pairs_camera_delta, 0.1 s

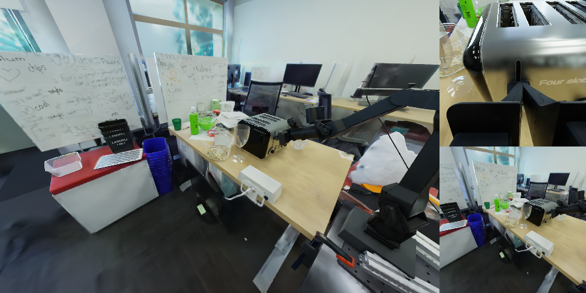R 322 -57 709, -50 2 87, 83 -27 49, 0. Camera 476, 2 -85 -53

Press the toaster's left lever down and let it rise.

position x=-2 y=+34 z=+22 rotation rx=-0.7 ry=+0.2 rz=-0.2
